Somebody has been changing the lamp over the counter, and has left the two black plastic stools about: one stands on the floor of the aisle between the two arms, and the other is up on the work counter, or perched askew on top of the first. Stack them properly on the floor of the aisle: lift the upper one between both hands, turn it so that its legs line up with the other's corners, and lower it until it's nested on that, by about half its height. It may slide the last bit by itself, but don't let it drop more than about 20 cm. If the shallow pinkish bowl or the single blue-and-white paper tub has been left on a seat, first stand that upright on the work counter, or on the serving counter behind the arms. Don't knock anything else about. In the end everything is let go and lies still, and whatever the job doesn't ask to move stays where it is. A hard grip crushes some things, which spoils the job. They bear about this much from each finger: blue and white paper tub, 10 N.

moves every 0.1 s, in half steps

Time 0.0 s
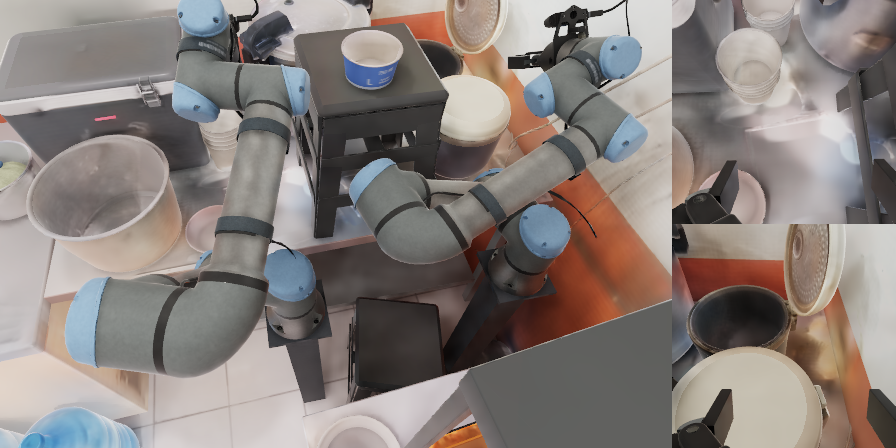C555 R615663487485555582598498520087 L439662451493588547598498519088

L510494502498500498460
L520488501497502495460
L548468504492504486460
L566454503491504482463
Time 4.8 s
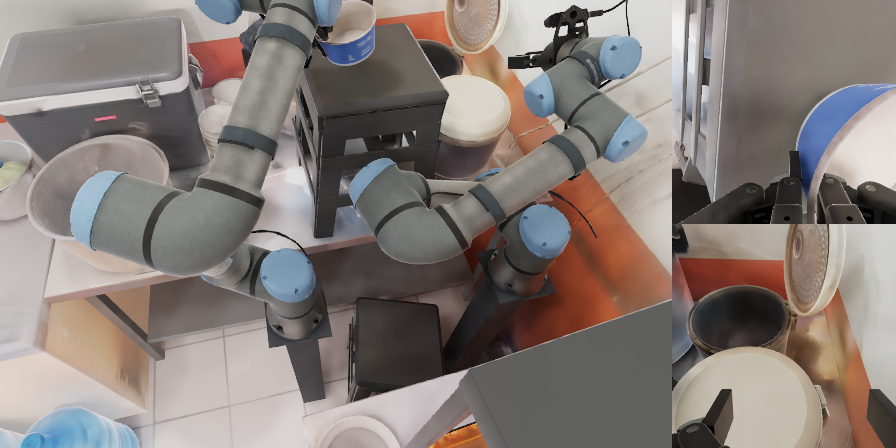C555 R615663487485555582598498520087 L492637455541589518582455535007

L359492492500458500500
L360506490500458500500
L364530490500456498500
L365544495500456498500
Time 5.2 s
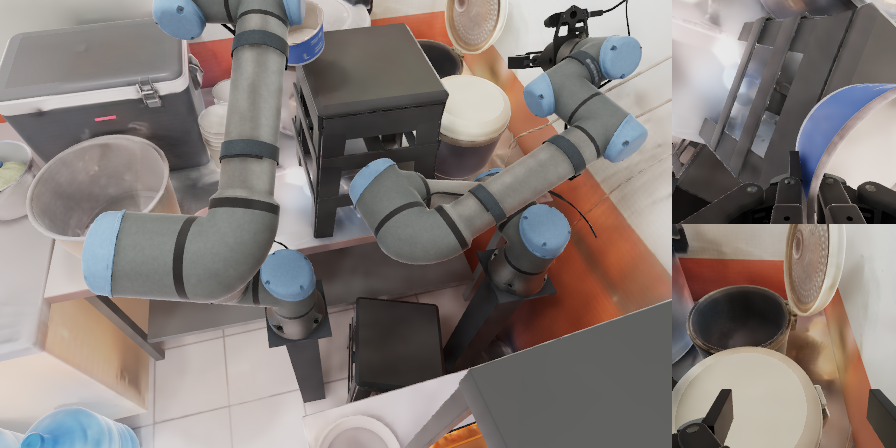C555 R615663487485555582598498520087 L464638454534589529568455558007

L378568499500456500500
L386580501500460500500
L406604504500464500500
L420614506500468500500
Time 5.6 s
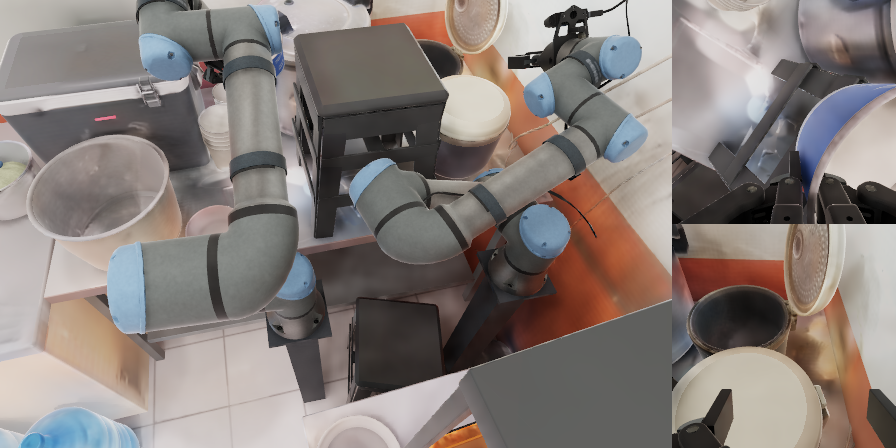C555 R615663487485555582598498520087 L446651454527589536553455572007

L444628508500472500500
L454630510500476500500
L470636509500480500500
L478638510498482500500
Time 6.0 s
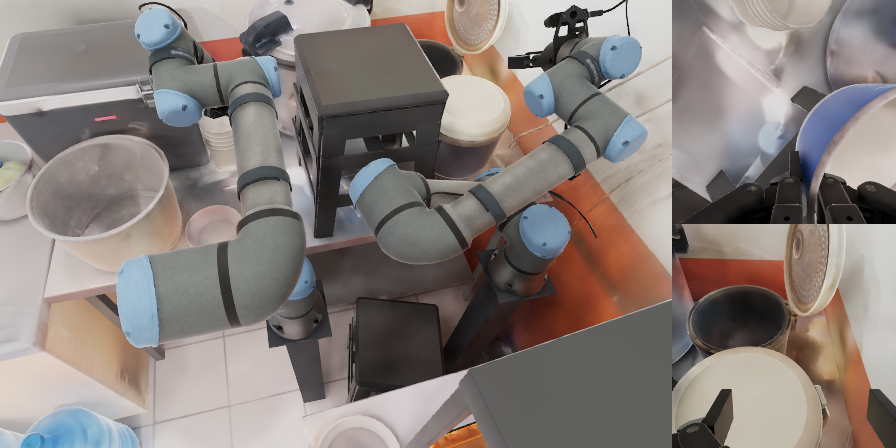C555 R615663487485555582598498520087 L437675456521589540541455579007

L488640508498484500500
L492640509500486500500
L498640510500486500500
L500642510500486500500
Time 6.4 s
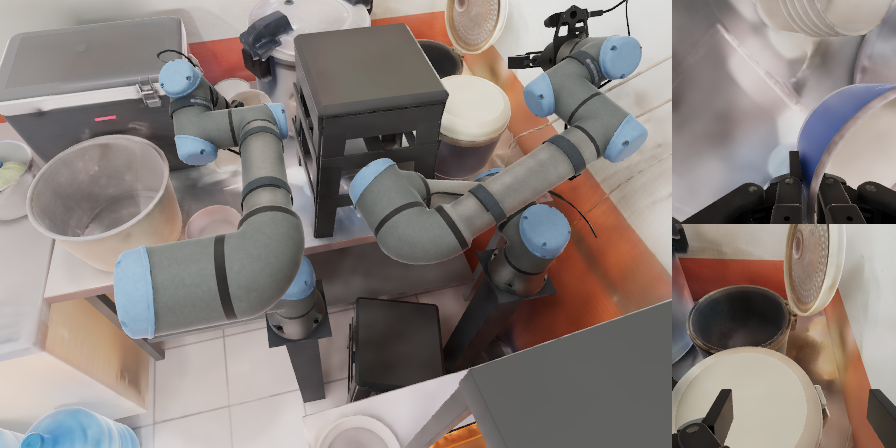C555 R615663487485555582598498520087 L435703458517589542532455583007

L502640511500486500500
L504642511500486500500
L506640511500486500500
L507640509498486500500
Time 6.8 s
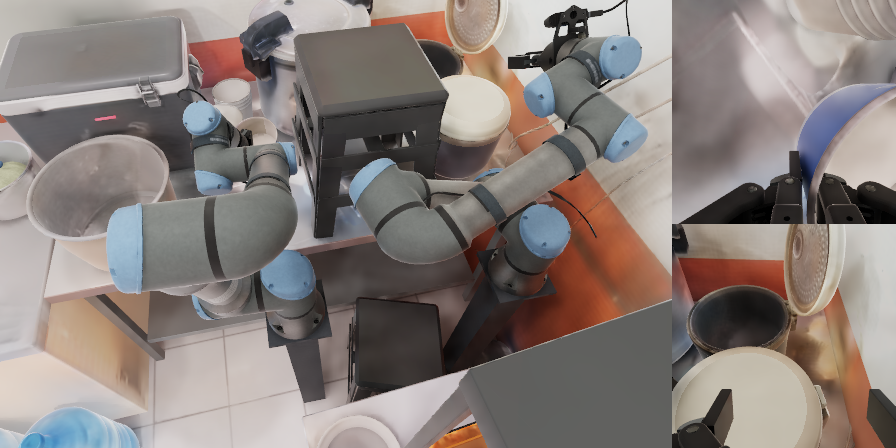C555 R615663487485555582598498520087 L436729460513589544525455586007

L506626503500486500500
L506614501500488500500
L507588497500490500500
L505572497498494500500
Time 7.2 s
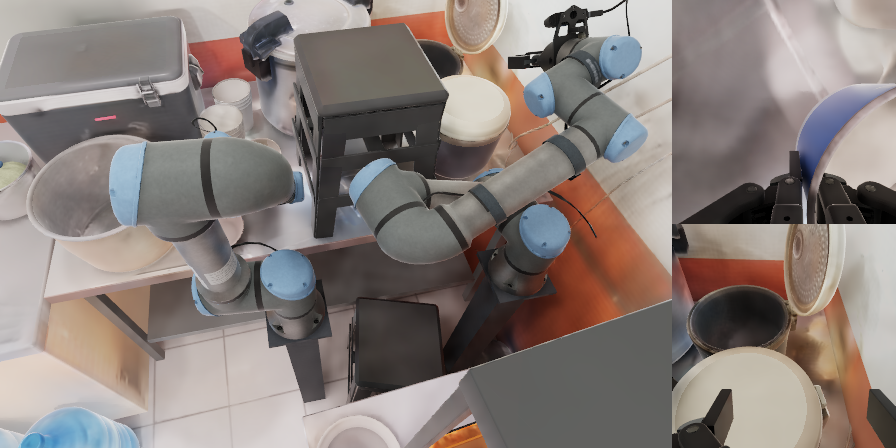C555 R615663487485555582598498520087 L437748460510589544518455587007

L503544496
L500532498
L500514500
L500508500
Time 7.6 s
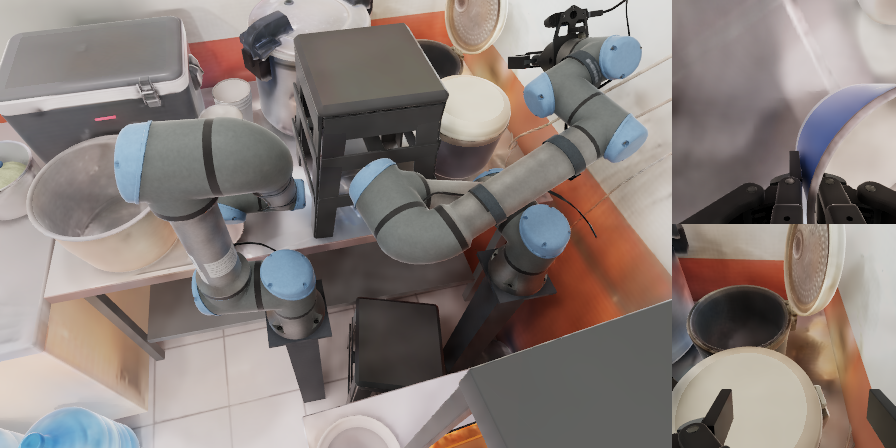C555 R615663487485555582598498520087 L438753460509589544518455588007

hold
hold
L500506500
L500510500
L500522500
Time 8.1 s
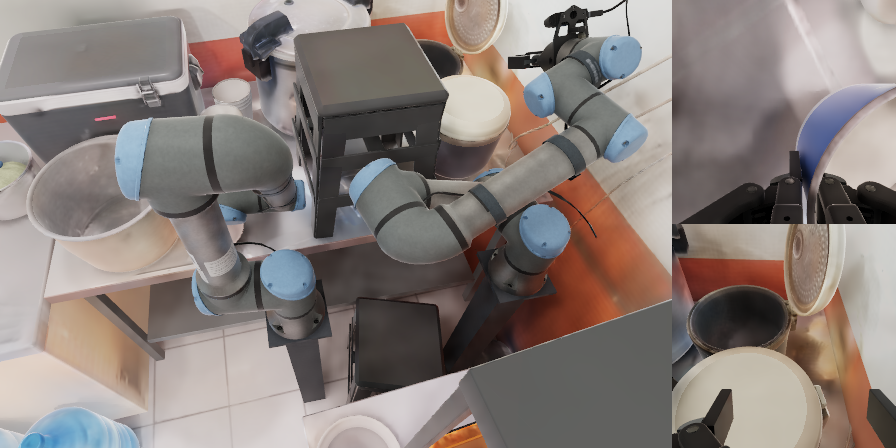C555 R615663487485555582598498520087 L438755460509589544518455588007

L500530500
L500530498
L500520498
L502508500500498500527
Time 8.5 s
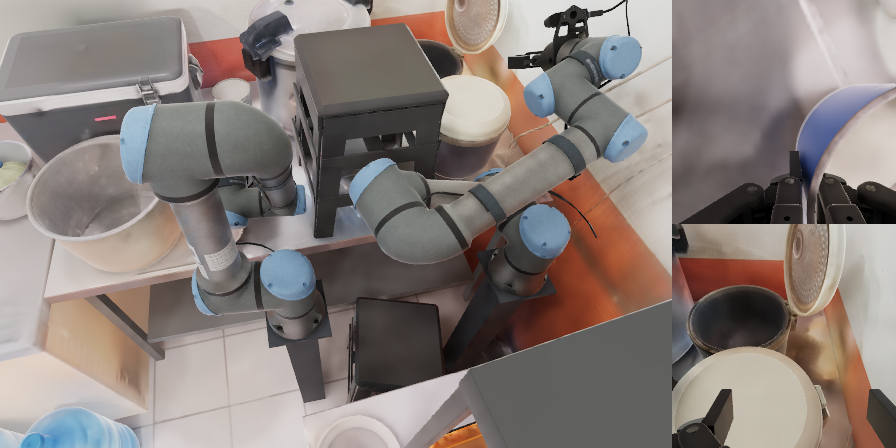C555 R615663487485555582598498520087 L437759460509589544518455588007

L502502500500498500527
L500500500500500500527
L500498500500500500514
hold
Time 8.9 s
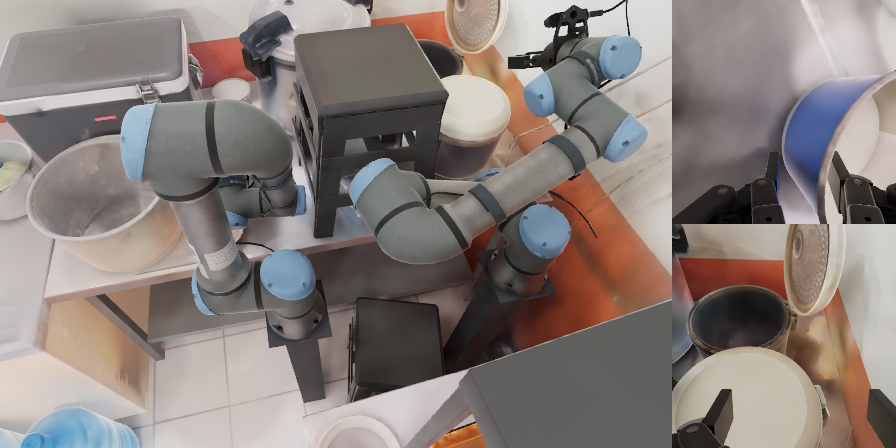C555 R615663487485555582598498520087 L438759460509589544517455588034

hold
hold
hold
R496496501501496496500 L498490500502502500500
R494492501499494492500 L496482499
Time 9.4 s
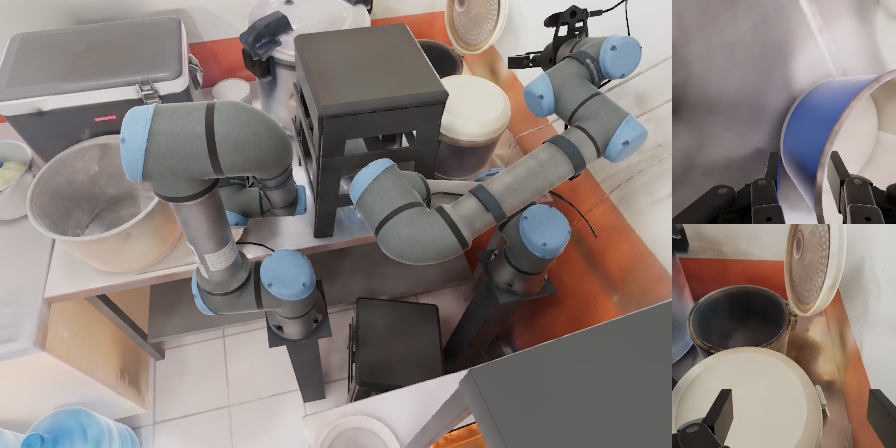C555 R615663487485555582598497521087 L438758460509589544518455587034

R484480501497486481500 L494454501500500498500
R477472502496480475500 L492434501
R462456508496466463500 L488400508497490495500
R454450510496458455500 L488384512495484493500
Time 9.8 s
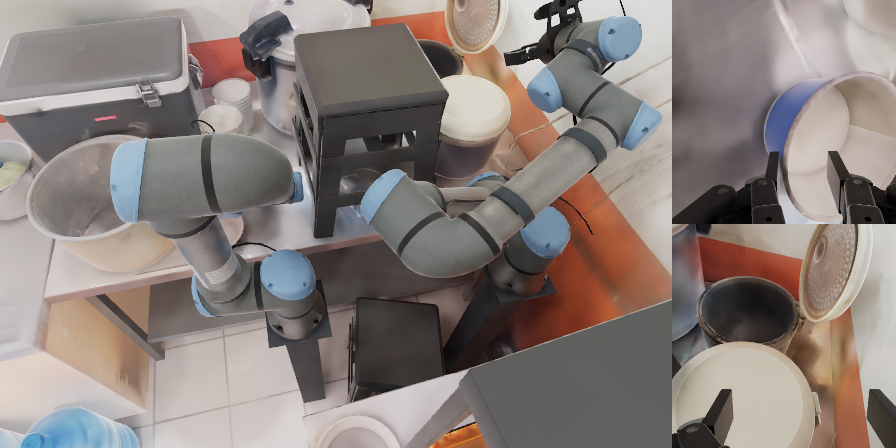C555 R610657488483560578591480535087 L436745460510590543514456589034

R440444518495452444500 L485366526492474488500
R435446521496452442500 L486364532492470486500
R425448525498452441460 L488364545488464486506
R419450524500452441460 L491366549489460484506
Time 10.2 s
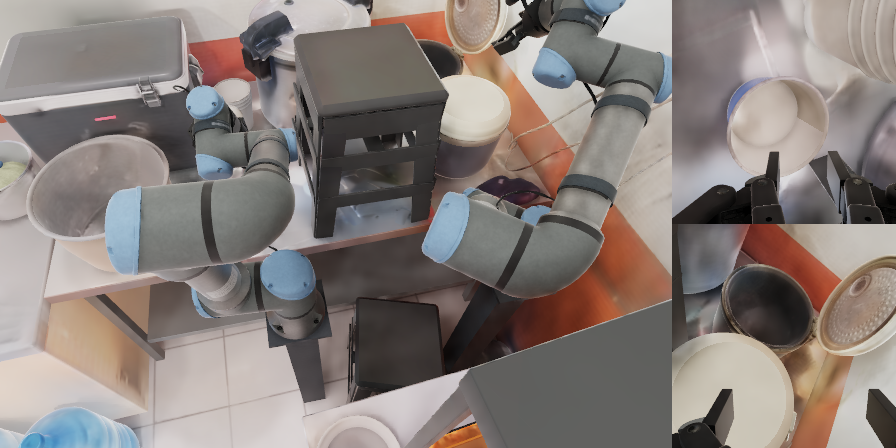C555 R598647491484568572564452560078 L434721467509591540493461592037

R407456520502452440460 L496368556487456483506
R404460516502452440460 L503372555487456483500
R393468506505454438460 L512376559484456485500
R389470499507454438460 L518380558484456487500
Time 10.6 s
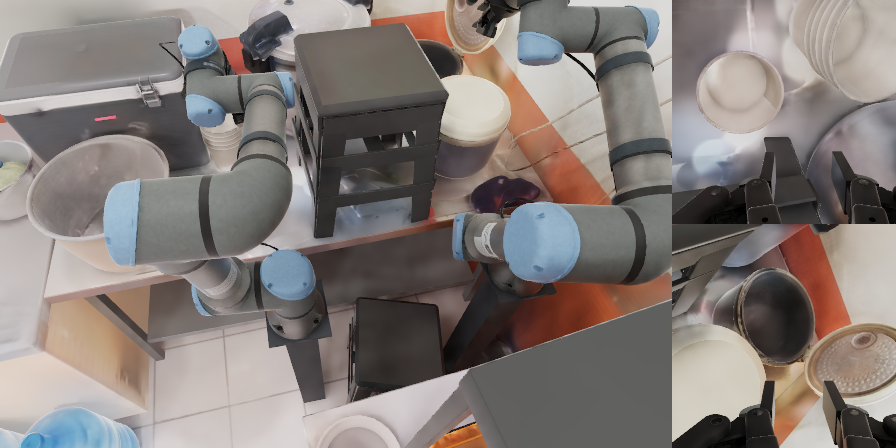C555 R580640494490572569521434572026 L435697477508594534464471589040

R383476484509456437465 L526382559486456489500
R382478475507456436481 L530386560486456489500
R381486461509456437493 L538392563488454490500
R380490453509456437500 L543396566488454490500
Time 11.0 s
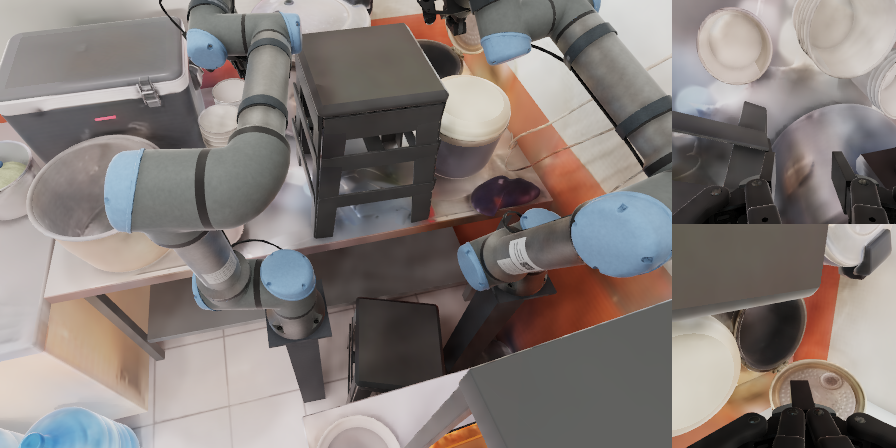C555 R558637488499570571474431568000 L440676488506596527439482577040

R383500437509456437500 L549404569487454492500
R384502431509458437500 L552410572487454492500
R391508416509456437500 L560422573487452494500
R394510407509456439500 L565428572487452494500
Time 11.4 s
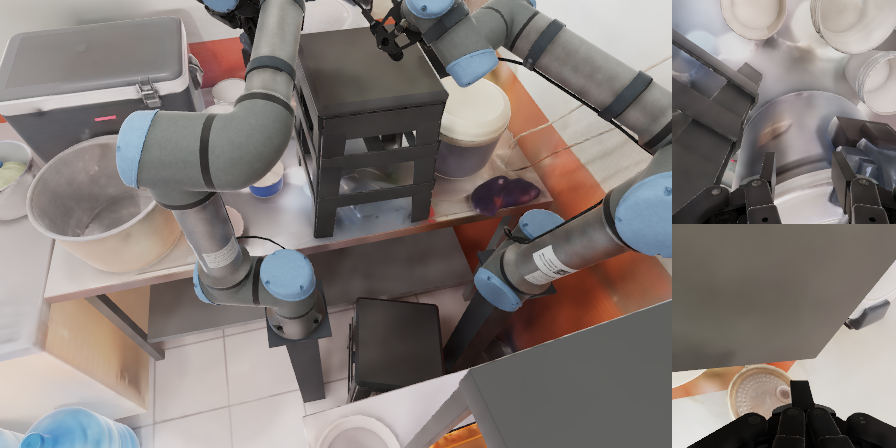C555 R538637475506565576432447551000 L450660501504598521418491557040

R409512391506452440500 L575440570487452494500
R419512384504452440500 L582448567487454494500
R443512370502448441500 L597462562487454496500
R457514365500448443500 L606468557487454496500
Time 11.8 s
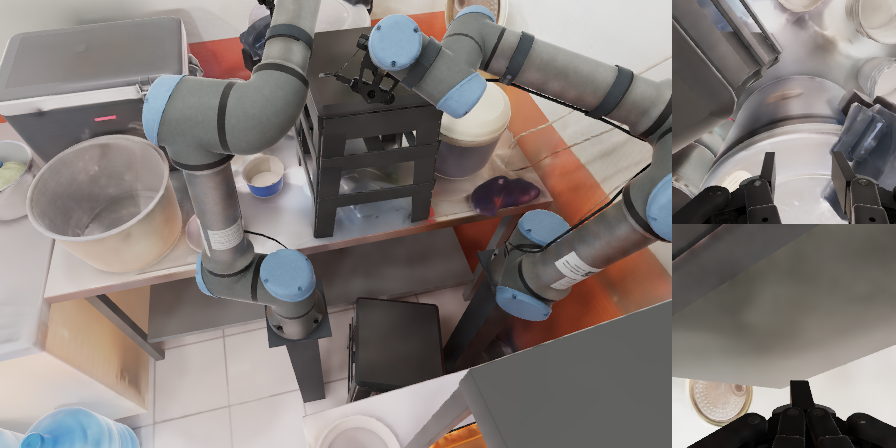C555 R525639457506561579408473528000 L463652512502599514406497534040

R483526363495446446500 L617480549486452498500
R497536367491446446500 L625484542486452498500
R510562386488450443500 L630494533486454498500
R513582401486452443500 L633496529488454498500
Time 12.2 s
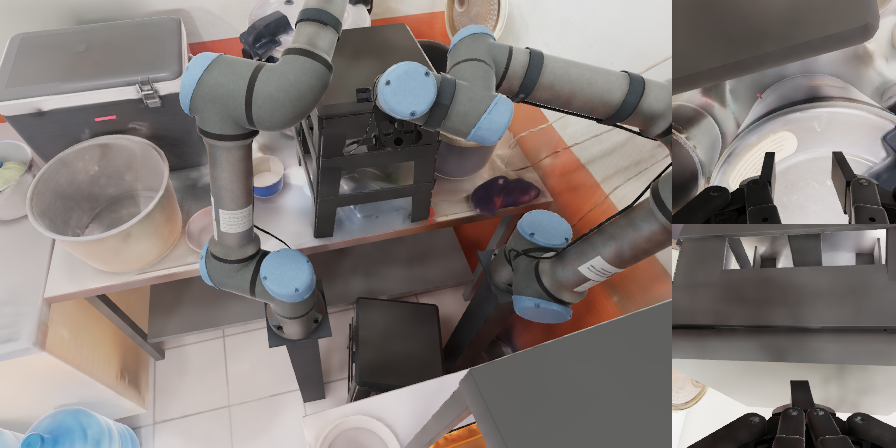C555 R524647431501564577401512492000 L488648520501600505400501502040

R509598435487464449500 L616502522490462500500
R506596454487472455500 L597504517492468501500
R499574480491484470500 L559506508494480501500
R500552488493488481500 L540504505496486499500
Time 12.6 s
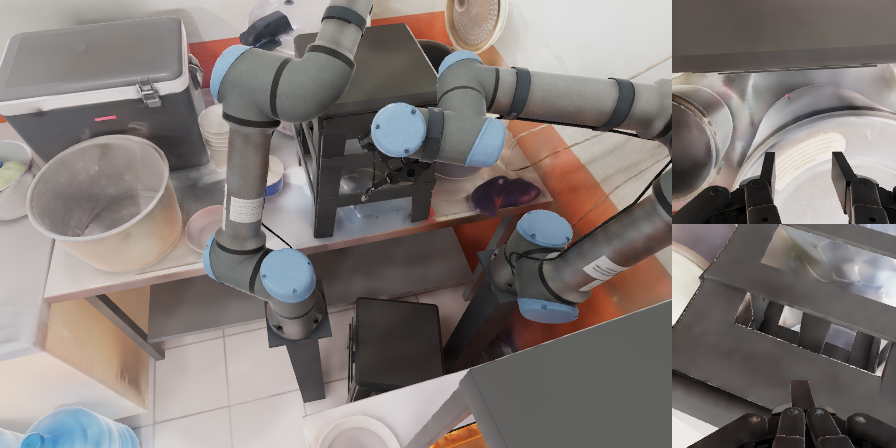C555 R525663423505569572410534474000 L504648523500600501401500483040

R498522498497496493500 L516502501
R500510500 L508502501
hold
hold
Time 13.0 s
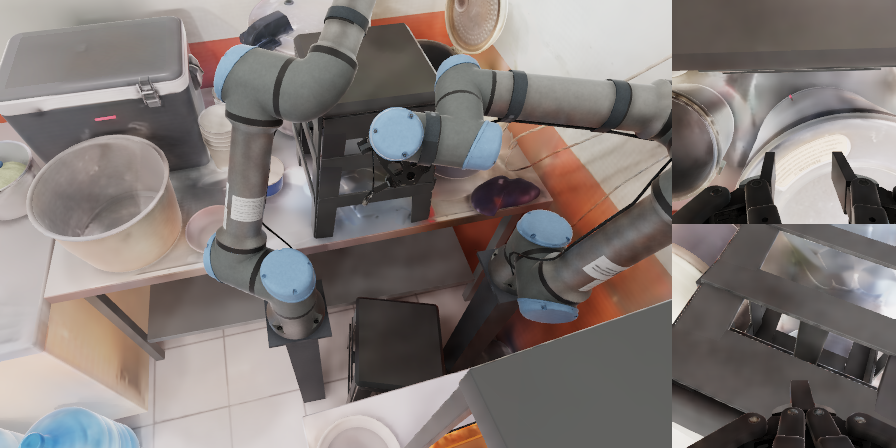C555 R524665423506569572411536473000 L505648523500600500402500482040

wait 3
R500500502 L502510498
R499502504 L503516496498500500500
R499502508 L504534490492500499500
R496502510 L502542486488500498500
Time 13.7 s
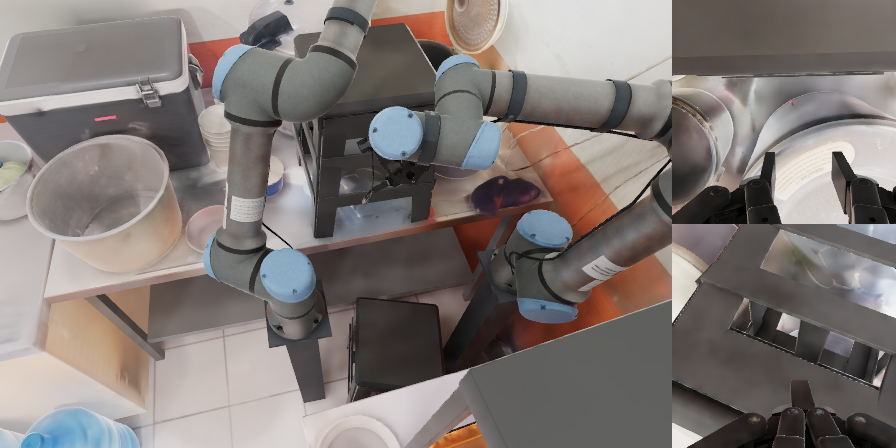C555 R524665423506569572411536473000 L506652522500600498402500482040

R496502513 L503566482482500497500
R495502515 L503578480480500497500
R495504517 L504590476476500496500
R495504519 L504592474476500496500
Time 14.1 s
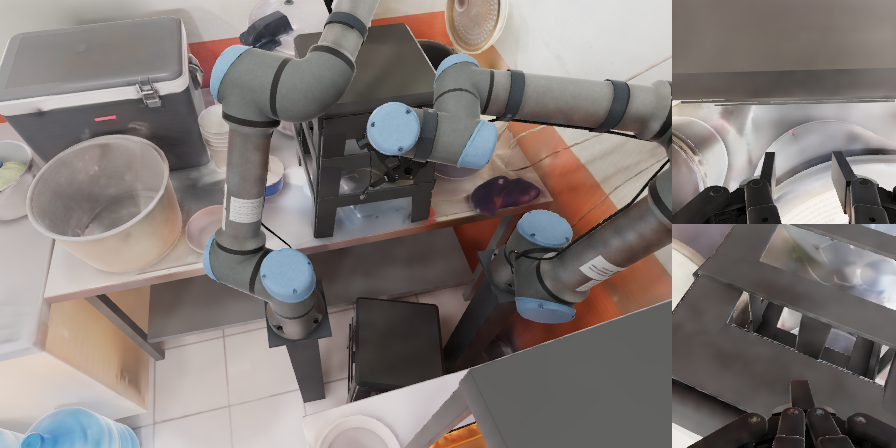C555 R524665426506569572411536473000 L507667518503599484402500482040

R495504517 L504586476478500496500
R495504517 L503586480478500496500
R496504513 L503568480480500497500
R496504513 L504556478480500497500
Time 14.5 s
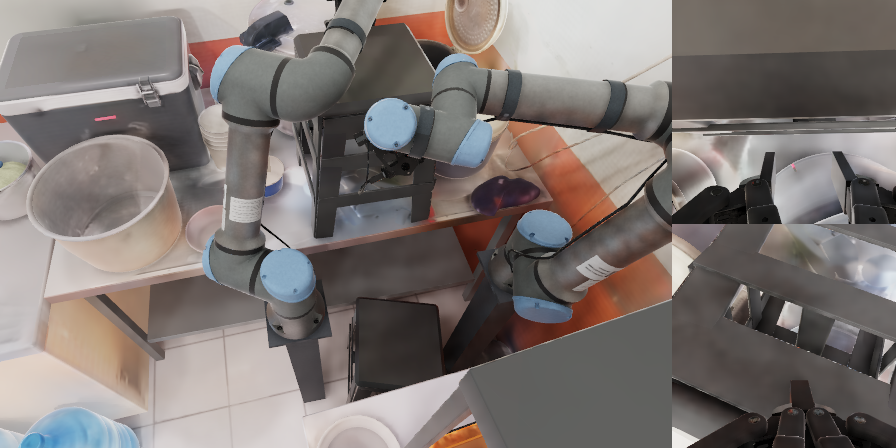C555 R523666429506569572411536473000 L508681514505596471402500482040

R498502512500500498500 L505536470478500496500
R496502513 L504528464474500496500
R496502511 L503516470476500496500
R496502511 L502510478482500497500
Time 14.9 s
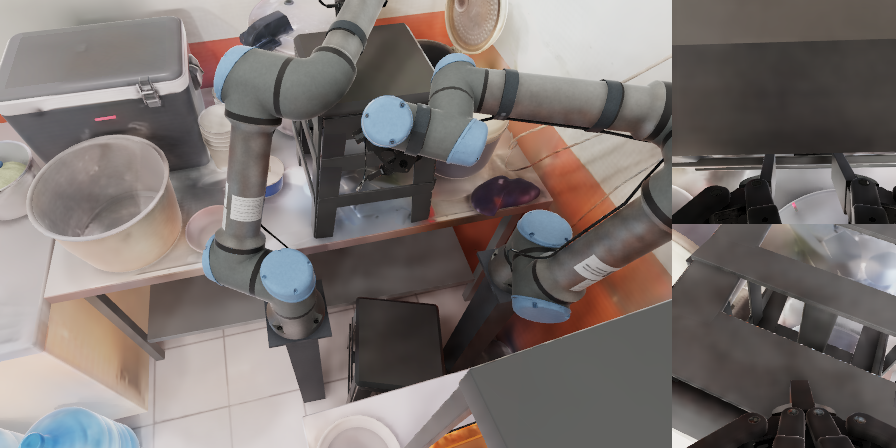C555 R522666432507569572411537473000 L509686509507590457402499482040

R499502506 L500504490492500499500
L499502496
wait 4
L500498500
R500500502 L500498498
L501498496
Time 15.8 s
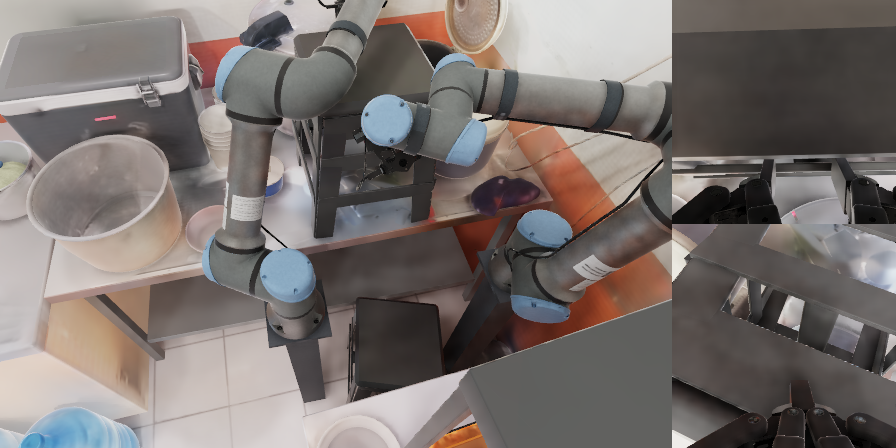C555 R522666432507569572411537473000 L509686508508589455402499482040

R499500504 L501498494
L501500494
L503498494
R500502502 L503500496
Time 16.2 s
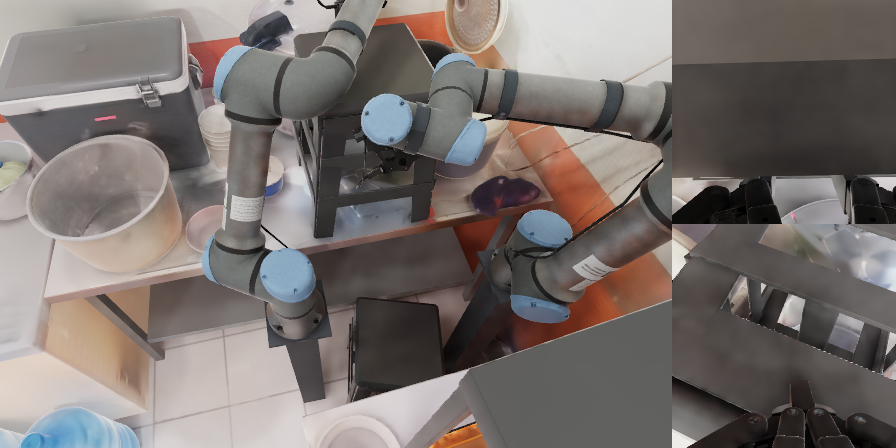C555 R522666433507569572411537473000 L509686507508589455402499482040

R499502504 L503498496
R499502504 L503500494
L503500494
R500500502 L503500494
